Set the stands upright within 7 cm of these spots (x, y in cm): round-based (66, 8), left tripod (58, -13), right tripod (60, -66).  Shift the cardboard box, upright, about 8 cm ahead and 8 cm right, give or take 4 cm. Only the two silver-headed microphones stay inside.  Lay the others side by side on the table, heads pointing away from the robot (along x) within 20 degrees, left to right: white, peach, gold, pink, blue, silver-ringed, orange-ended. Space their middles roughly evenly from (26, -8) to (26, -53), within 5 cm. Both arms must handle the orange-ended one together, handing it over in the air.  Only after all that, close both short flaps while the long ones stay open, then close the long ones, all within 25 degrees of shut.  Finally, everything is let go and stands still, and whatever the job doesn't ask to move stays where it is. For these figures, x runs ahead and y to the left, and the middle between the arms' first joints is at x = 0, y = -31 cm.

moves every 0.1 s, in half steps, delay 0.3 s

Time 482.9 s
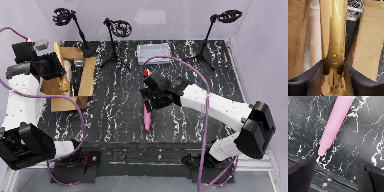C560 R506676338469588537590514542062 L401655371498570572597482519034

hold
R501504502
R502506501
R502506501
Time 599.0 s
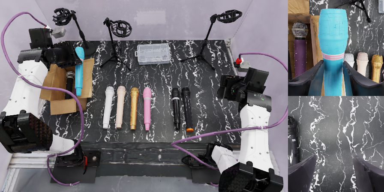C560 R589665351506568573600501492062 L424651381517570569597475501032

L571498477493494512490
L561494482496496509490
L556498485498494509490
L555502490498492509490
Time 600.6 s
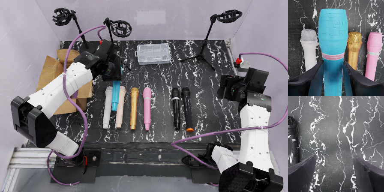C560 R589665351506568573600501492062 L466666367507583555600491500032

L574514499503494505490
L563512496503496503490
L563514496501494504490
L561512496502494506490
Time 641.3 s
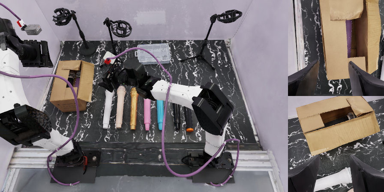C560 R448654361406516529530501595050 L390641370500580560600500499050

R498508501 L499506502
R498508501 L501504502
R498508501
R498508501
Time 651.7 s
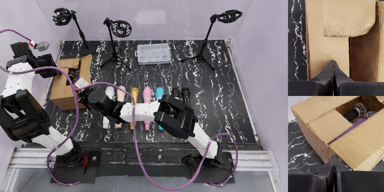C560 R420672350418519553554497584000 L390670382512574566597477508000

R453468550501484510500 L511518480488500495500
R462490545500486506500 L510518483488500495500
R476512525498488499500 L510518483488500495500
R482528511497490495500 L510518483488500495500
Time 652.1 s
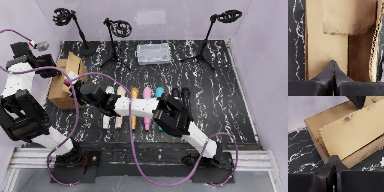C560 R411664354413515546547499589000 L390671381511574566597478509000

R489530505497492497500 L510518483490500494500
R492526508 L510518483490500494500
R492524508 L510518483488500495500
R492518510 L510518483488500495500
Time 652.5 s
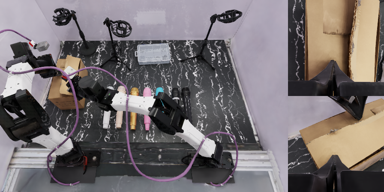C560 R407667356411515542543500590000 L390671381511574566597478509000

R495514512 L510518483490500494500
R497520511 L510518483490500494500
R499526511 L510516483490500494500
R499526511 L510518483490500494500
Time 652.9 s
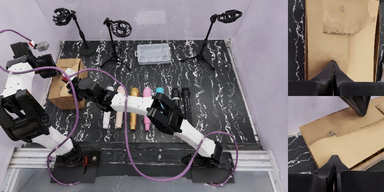C560 R406669356410516541542500591000 L390671381511574566597478509000

R501526510 L510518483490500494500
R503526510 L510518483490500494500
R503526510 L510516483490500494500
R503526510 L510516483490500494500
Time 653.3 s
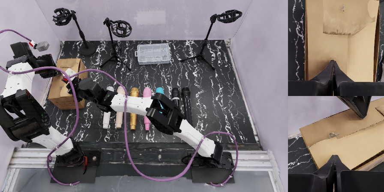C560 R406669356410514541542500591000 L390671381511575566597478509000

R503526510 L510518483490500494500
R502526508497500495500 L510516483490500494500
R504526507496500493500 L510516483490500494500
R504524507496500493500 L510516483490500494500
R506524507496502493500 L510516483490500494500
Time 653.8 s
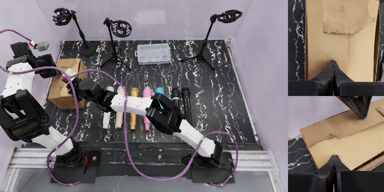C560 R405669356410513541541500591000 L390671381511575566597478509000

R506524507498502492500 L510516483490500494500
R507524504498502492500 L510518483490500494500
R507524504498502492500 L510516483490500494500
R507524502498502492500 L510518483490500494500
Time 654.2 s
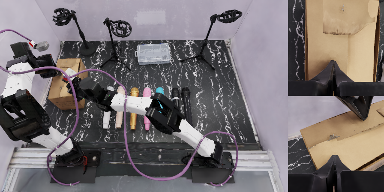C560 R405669357409512540540501592000 L390671381511575566597478509000

R507524502498502492500 L510518483490500494500
R505524503498502492500 L510518483490500494500
R505522503498502492500 L510516483490500494500
R507512502498502492500 L509506481490500494500
R509500502498502494500 L509496481490500494500
R518478499498502494540 L508468477490500494500
R530456496498502494540 L509438471490500494500
R553448490497500495540 L506410469493500496540
R566440466497496497513 L499384482502502501540
R569432465500496500509 L490374494514502507540
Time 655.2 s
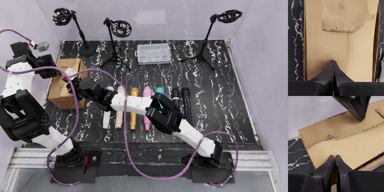C560 R407669360411513543543500590038 L392671377514579560596475510000

R571426465502494506500 L488376493517502508513
R575418470505494511500 L489380488517502508509
R574408474506494515500 L491378490519502508500
R572374477510494524500 L491390496520502507500
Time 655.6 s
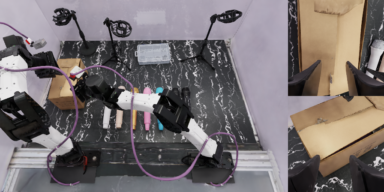C560 R418670357412523543544500590050 L393660373516582555596473512046

R533326485518494539500 L493416504520502507500
R505304488522494546500 L494440510519504508500
R480304493523494550500 L494448518520504507500
R475330490522492546500 L490446523523504508500
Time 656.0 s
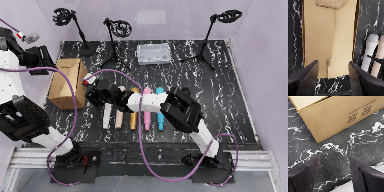C560 R434682354417539540544501590050 L393650369515583554596474513050

R475340492521494542500 L489444528525504510500
R475340492521494542500 L487444530527504509500
R478344493521494542500 L489450528525504508500
R478352495519496541500 L490462523520502507500
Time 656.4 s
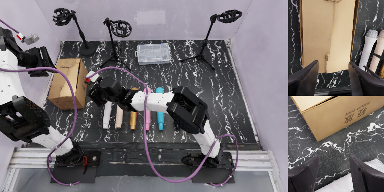C560 R434677354416536540544501590050 L393650367516583553595473514050

R510370497517498535500 L493464514516502506500
R534406497513498526500 L497466505509500504500
R552444495508500516500 L499474498507500502500
R550472495504500509500 L501484496
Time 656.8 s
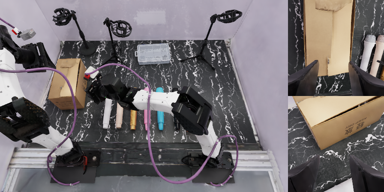C560 R433663354412524541542501591050 L392645371515579559596474510050

R544488503503502505500 L504500491
R535496507 L504502491
R529496507 L504502491
R522496507 L504502491
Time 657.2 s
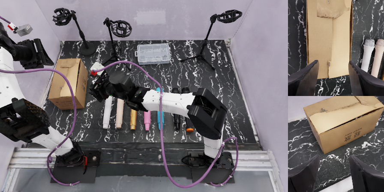C560 R441655351410519540541501591050 L391642372514577562597475509050

R514496507502500506500 L504502491
R512496507502500506500 L504502491
R512496507 L504502491
R516498506 L504504493
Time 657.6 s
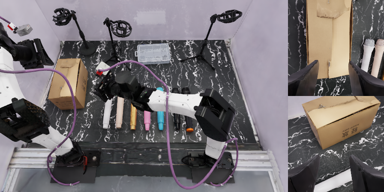C560 R445654350410519540541501591050 L391642372514577562597475509050

R518494506 L503506495
R512494507503502505500 L501508498
R506496509503502505500 L501508498
R501500510 L500506500
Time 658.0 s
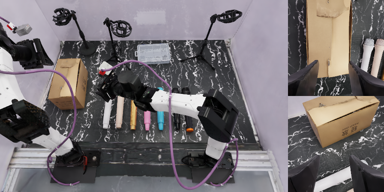C560 R448654350410519540540501591050 L392641371514577563597476509050

R501506510 L500506500
R501506510 L500506500
R501506510 L500506500
R499504511 L500504500
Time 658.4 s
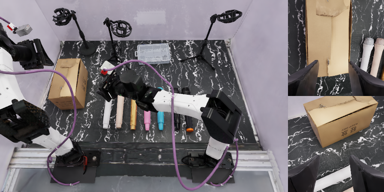C560 R448652350410518540540501591050 L392641371514577562596475509050

R498504507
R497506505
R497510503
R498514501
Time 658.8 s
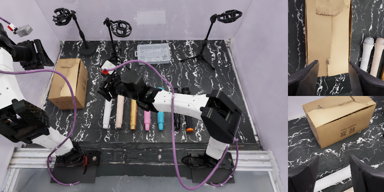C560 R449652351410516540541500591050 L392641370514577562596475509050

R498516501
R498516501
R498516501
R498514501
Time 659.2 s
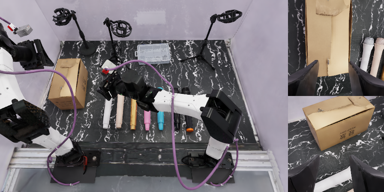C560 R448651351410514541541500591050 L392641370514577562596475509050

R498514501
R500508500
hold
hold
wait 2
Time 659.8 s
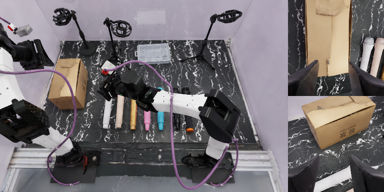C560 R448653351410516540541500591050 L392641370514577562596475509050

hold
hold
hold
hold
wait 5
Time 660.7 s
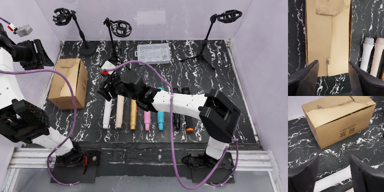C560 R448653351410516540541501591050 L392641370514577562596475509050

done
